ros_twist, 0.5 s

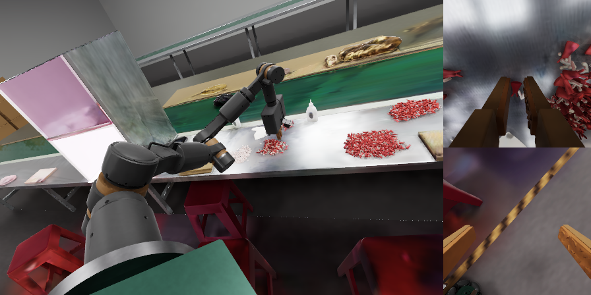R 489 -420 -325, 48 0 -88, -4 -100 -2, 72. L 612 641 12, 0 0 -100, -84 -55 0, 10. Base. Head 63 49. Camera 207 42 545, 21 80 -57, 82 -46 -34

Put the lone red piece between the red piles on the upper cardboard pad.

right_twist: {linear: {x: 0.000, y: 0.000, z: 0.000}, angular: {x: 0.00, y: 0.00, z: 0.00}}
right_gripper: {position: 0.072}
left_twist: {linear: {x: 0.000, y: 0.000, z: 0.020}, angular: {x: 0.00, y: 0.00, z: -0.01}}
left_gripper: {position: 0.001}
cmd_vel: {linear: {x: 0.000, y: 0.000}, angular: {z: 0.000}}
head: {pan: 0.00, tilt: 0.00}
